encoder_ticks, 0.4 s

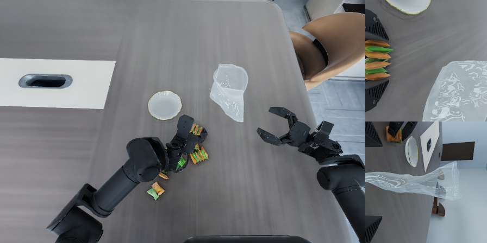R joints 9 -45 1 -89 -41 -9 52, 489 -268 95, 60 79 -16, 80 -60 0, 108. L joints -21 28 -40 -117 61 54 41, 479 -8 25, 67 -32 -67, -44 -90 0, 67. Camera 161 54 756, 43 -1 -90, -2 -100 0
2156,1532,2054,1033,1587,1941,2636,108,1807,2367,1592,716,2743,2667,2516,67

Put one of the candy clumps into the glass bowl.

2156,1532,2054,1033,1587,1941,2636,108,1785,2353,1634,683,2819,2729,2587,25
